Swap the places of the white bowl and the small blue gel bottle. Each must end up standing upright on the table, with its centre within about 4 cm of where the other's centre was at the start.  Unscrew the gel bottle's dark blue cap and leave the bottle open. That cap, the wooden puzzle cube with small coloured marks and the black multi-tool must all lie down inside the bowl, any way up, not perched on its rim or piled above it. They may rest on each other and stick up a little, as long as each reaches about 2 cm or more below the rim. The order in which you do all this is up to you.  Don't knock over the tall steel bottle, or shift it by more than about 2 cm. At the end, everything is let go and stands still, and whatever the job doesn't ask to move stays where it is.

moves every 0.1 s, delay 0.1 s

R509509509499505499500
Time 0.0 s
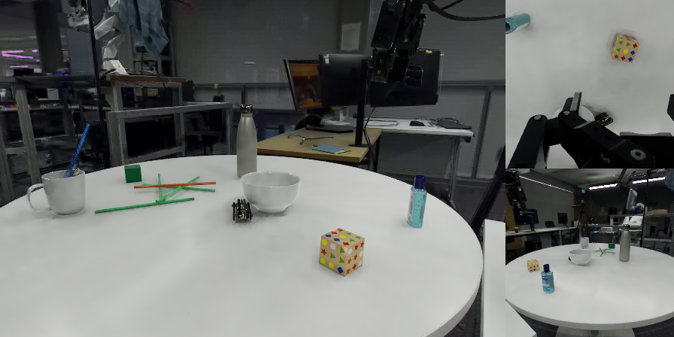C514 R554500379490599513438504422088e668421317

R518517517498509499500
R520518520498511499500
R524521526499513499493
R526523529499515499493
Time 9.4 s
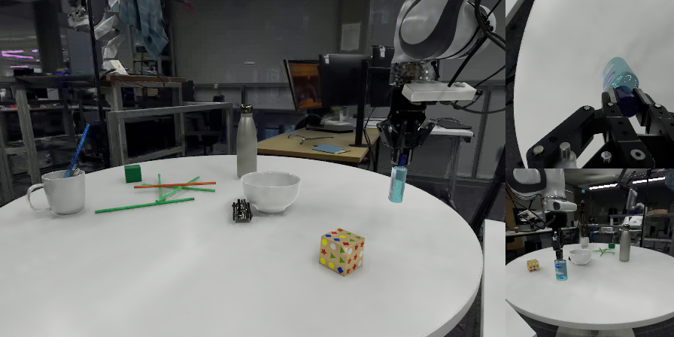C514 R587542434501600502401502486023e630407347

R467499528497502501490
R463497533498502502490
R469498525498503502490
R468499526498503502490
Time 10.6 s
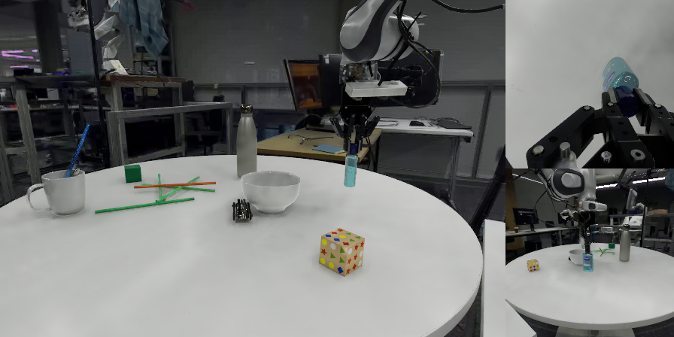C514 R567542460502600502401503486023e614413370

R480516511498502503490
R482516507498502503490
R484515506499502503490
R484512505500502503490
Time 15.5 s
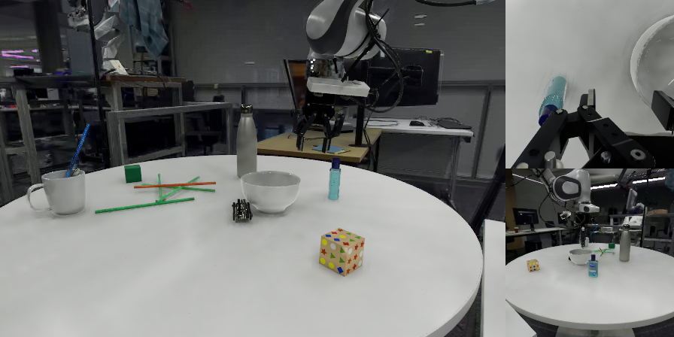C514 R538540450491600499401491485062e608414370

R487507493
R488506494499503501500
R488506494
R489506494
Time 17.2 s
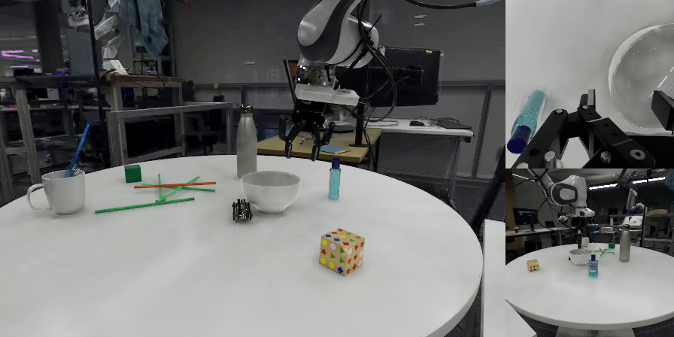C514 R531544445488599499402488488062e605415371

R501500502
R501499502
R501499502
R500499502
R500499502
hold
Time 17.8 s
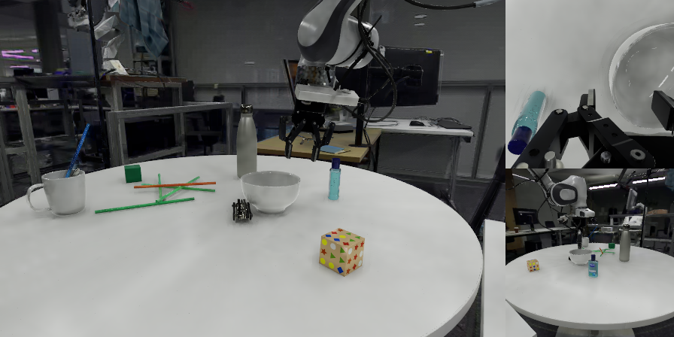C514 R531544445488599499401488488062e605416371

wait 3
R499515500
R497530500
R497529500
R496536500
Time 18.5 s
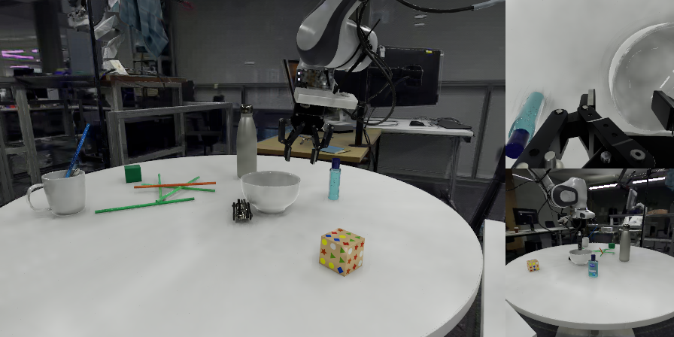C514 R531547445488599499401488488062e604417372

R495535500
R495528501
R495523501
R495520501
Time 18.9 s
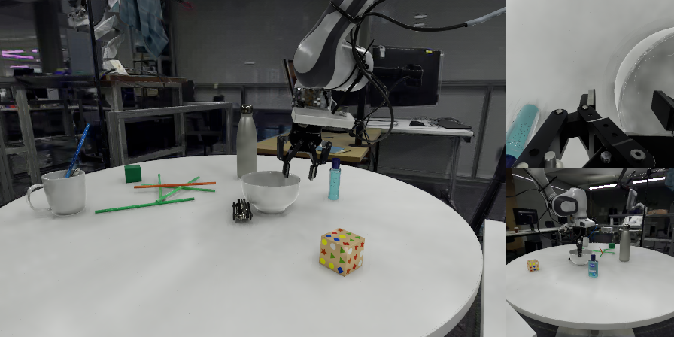C514 R530556444489599499401489488062e600420377

R496513501
R496507501
R497502501
R498500501
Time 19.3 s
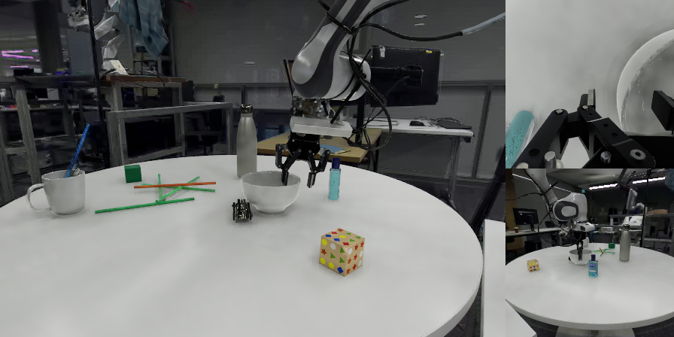C514 R529561445489599498401489488062e598422379

R498499500500500501460
R499500500500500501460
R499500499500500501460
R499500499500500501460
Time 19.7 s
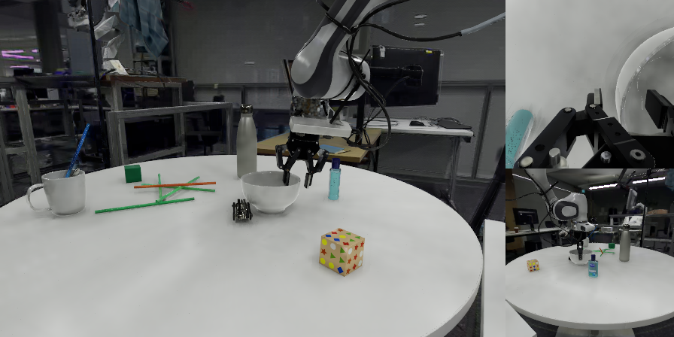C514 R529561445489599499401489488046e597422379

R499500499500500501460
R500500499500500500468
R500501499500500500476
R500501498500500500485
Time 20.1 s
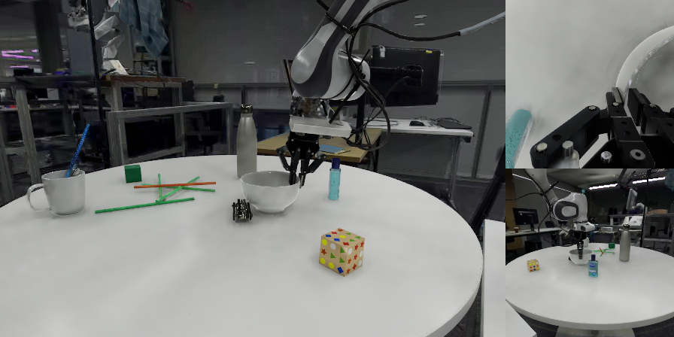C514 R529561445488599499401488488011e597422379

R500500499500500500493
R501500499500500500493
R501500499500500500493
hold
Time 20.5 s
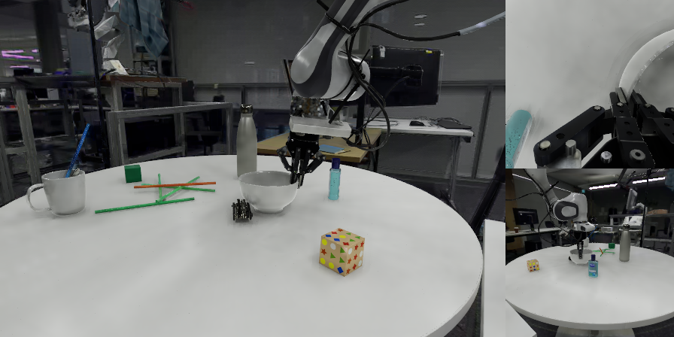C514 R529561445488599499401488488008e597422379

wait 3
R501486499
R501472499
R501472499
R501473499
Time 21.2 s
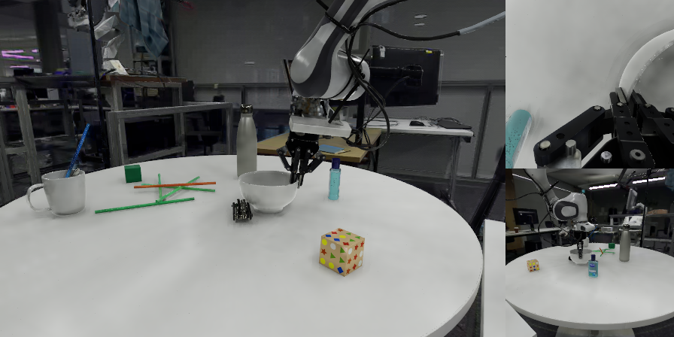C514 R528560445488599499401488488008e597422379

R502477500
R503481500
R503486500
R503491500
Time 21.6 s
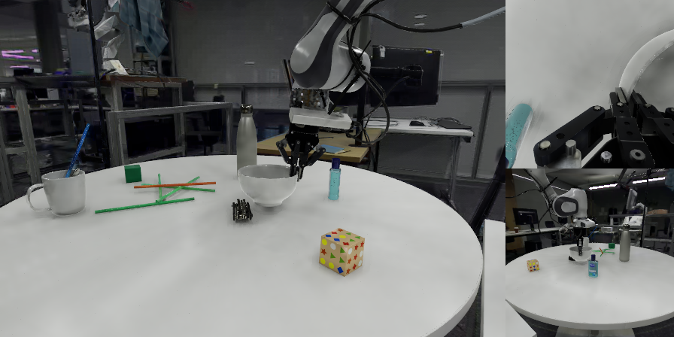C514 R528556445488599498402487488008e599420377

R502497499
R502501499
R502503499
R501503500
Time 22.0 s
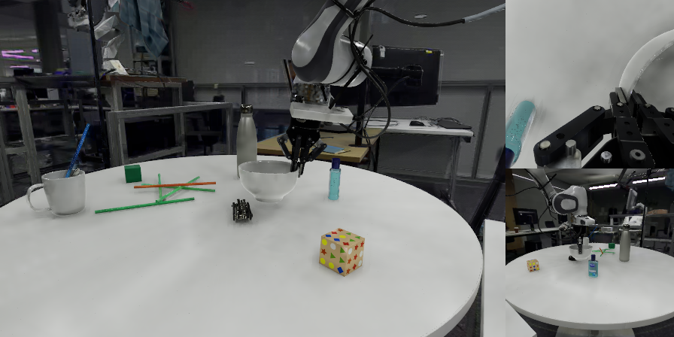C514 R529554444488599498401487488008e600419376

hold
R499501502
R499500502
R499500502
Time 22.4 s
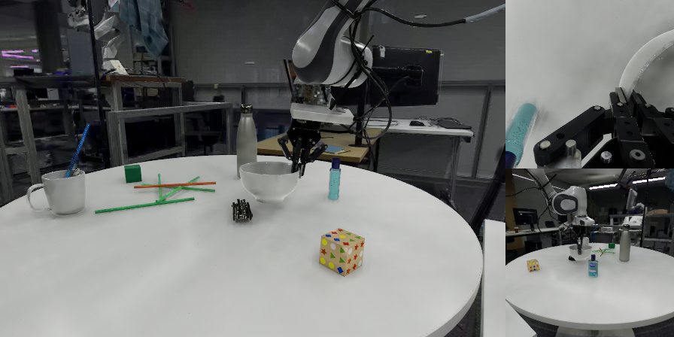C514 R529554444488599498401488489008e600419376

R499500502
R499500502
R498500502
R498500502
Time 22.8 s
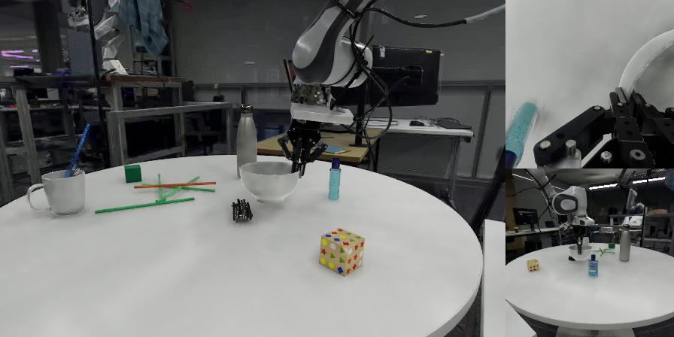C514 R529554444488599498401488488008e600419376

R498500502
R499500502
R499501501
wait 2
R514500496
R528499492
R529499491
R538496487
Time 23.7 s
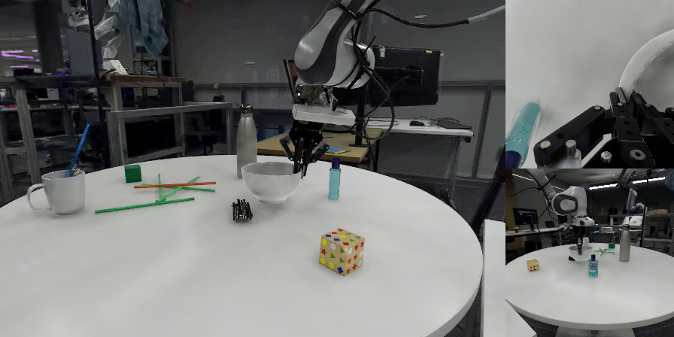C514 R530555445488599499401488489008e601419376

R544493484
R548492482
R552491480
R553490478
